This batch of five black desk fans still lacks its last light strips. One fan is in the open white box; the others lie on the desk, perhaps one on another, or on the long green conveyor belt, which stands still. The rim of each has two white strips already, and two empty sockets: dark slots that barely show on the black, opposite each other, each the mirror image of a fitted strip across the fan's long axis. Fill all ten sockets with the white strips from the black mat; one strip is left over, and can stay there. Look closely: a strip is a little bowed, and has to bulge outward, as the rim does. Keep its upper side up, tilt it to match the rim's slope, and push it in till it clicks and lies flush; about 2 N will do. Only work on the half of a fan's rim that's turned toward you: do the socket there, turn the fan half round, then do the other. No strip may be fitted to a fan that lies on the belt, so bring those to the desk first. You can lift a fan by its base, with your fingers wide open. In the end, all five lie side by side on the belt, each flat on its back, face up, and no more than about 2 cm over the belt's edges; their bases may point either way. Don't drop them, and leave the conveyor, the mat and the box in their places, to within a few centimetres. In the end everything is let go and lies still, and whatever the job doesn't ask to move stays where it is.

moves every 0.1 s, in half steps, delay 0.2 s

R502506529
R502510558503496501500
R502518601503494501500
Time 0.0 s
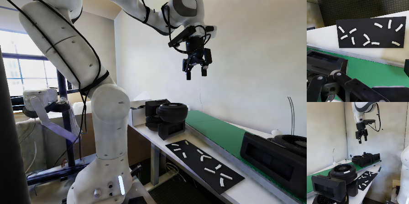C511 R543500386506598482460519590089e433440344

R501522633505494502500
R496522654505494502500
R496520666506494503500
R486520669506494503500
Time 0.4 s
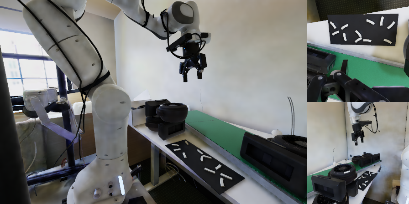C511 R541504401507598483456518588089e437438346

R480520670505494504500
R469520666505494504500
R459520665506494503500
R445520661507494505500
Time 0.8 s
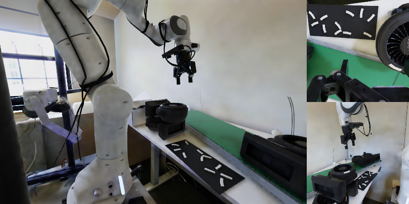C511 R537509425507599485451516586089e445436352

R435522655507494505500
R422524646507492505500
R412526640509492504500
R405528628509492504500
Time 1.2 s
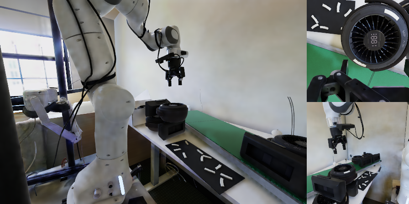C511 R527514447507599488446514583089e451436358

R403530615508492502500
R416536593506494503500
R431540575506496503500
R458540549505498504500
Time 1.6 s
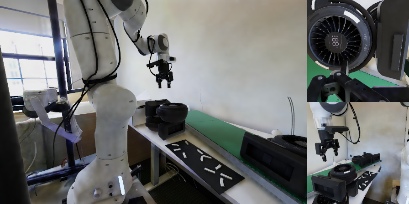C511 R512519464507599492441511580089e455436362

R478540530
R491528516
R496516509
R497506506
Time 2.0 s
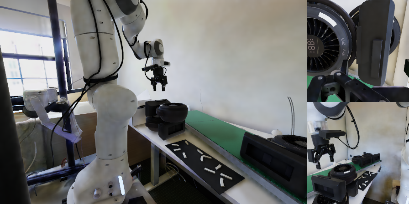C511 R507525469506600493439509579089e457436365

R496500505
R495498503
R495500503
R496500500
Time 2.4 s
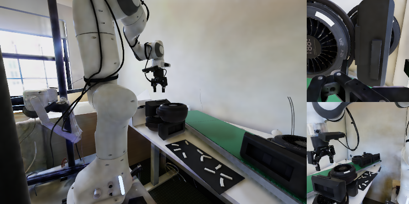C511 R507526470505600493440509579089e458436366

hold
hold
hold
hold
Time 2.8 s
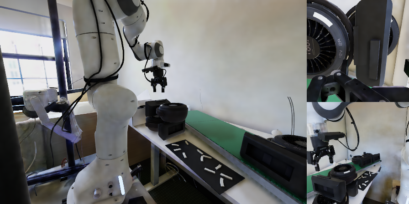C511 R507526470505600494440508580089e457436366

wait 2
R501510497
R501524497
R501544497
R501558497
R501568497
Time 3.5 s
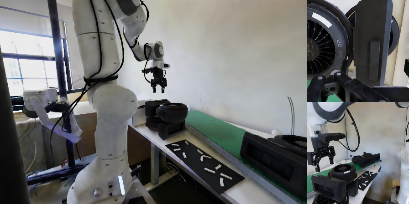C511 R506529470505600494440508580089e457436366

R502572499
R505568502
R506562503
R508550502
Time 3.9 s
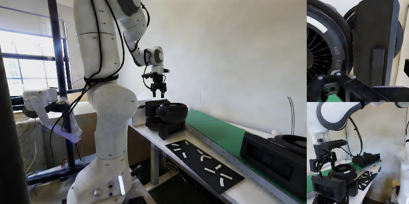C511 R506538469505600495441507580089e458436366

R509540504
R509530504
R509524504
R509522504
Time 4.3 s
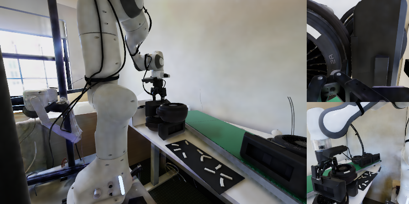C511 R506544469504600495441506580089e460436368

R511520503
R511520503
R509518504
R510514506
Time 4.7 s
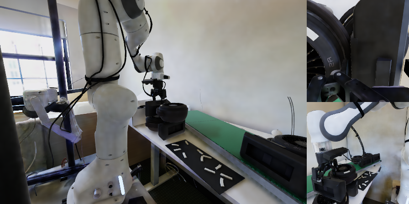C511 R506547468504600495441506580089e461437368

R510510506
R510508506
R509508504
R509506504
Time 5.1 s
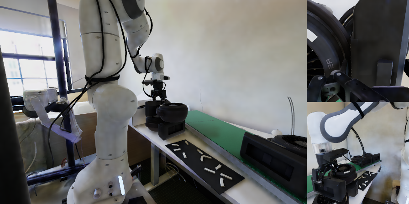C511 R506547468504600495441506580089e461437369

R507506505
R506504506
R504500507
R504498507
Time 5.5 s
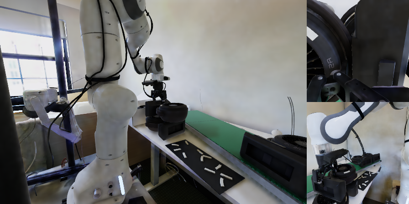C511 R507549468505600494440508580089e462437369

R503496505
R502496504
hold
hold
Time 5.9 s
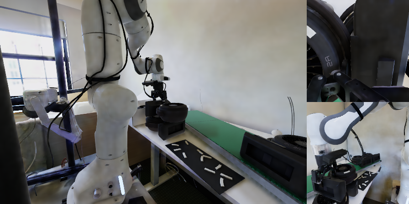C511 R507549469505600494440508580089e463437370

R500498496
R500500496
R500500496
R500500496
R500500496
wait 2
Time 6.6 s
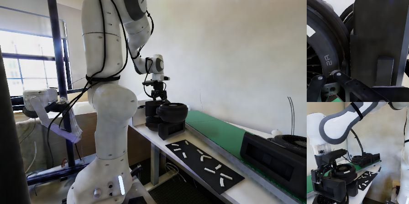C511 R507549469505600494440508580089e463437370

hold
hold
R498498501500500500476
R500498500500500500476
R500498500500500500479
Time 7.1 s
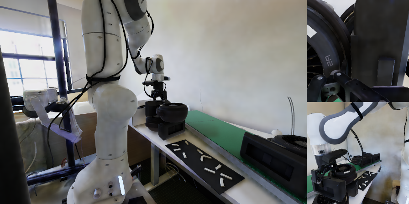C511 R507549469505600494440508580085e463437370

R500498500500500500486
R500498500502500499486
R500498500502500499486
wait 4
R503484501501500497490
R504470503502500495490
R504444503502500495490
R505420504502500492490
R503394501501498493490
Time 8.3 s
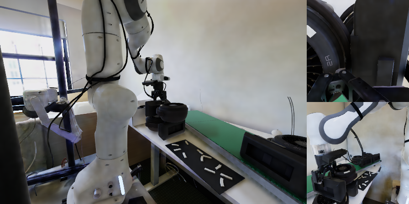C511 R507548469506600494440508580078e462437369

R502378499
R515374485501488497490
R528378476503476501490
R562400455501454506490
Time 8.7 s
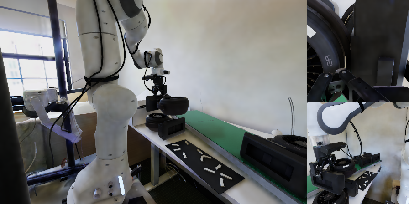C511 R508534469510599494440511580078e458436366

R594422438500436509490
R630446433500420509490
R654462436500408509490
R668470458500404509490
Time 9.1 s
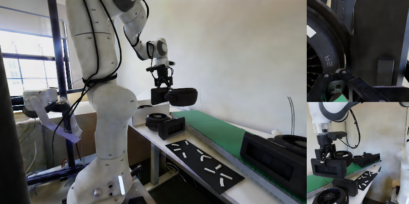C511 R521523461510599496422510561078e456436362

R678472482502404508490
R681478512502408508490
R683482534502414508490
R663496547501428506490
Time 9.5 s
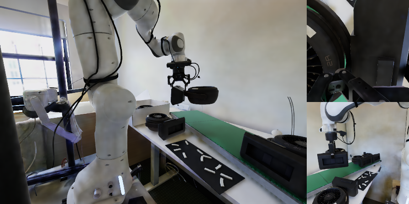C511 R546520452507600499402507520078e464436364

R645506550500438504490
R609522546501454502490
R580532539500466500490
R558542532500476500490
